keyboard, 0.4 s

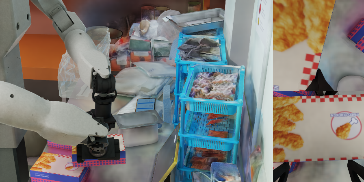R -126 815 1178, -7 76 64, 100 1 10, 90. L -124 825 1308, -7 100 -3, -33 0 94, 0. Camera 938, 0 44 90, 100 0 0

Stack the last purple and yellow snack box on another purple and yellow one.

R> a58 s8 e8 L> a45 r1 s9 e8
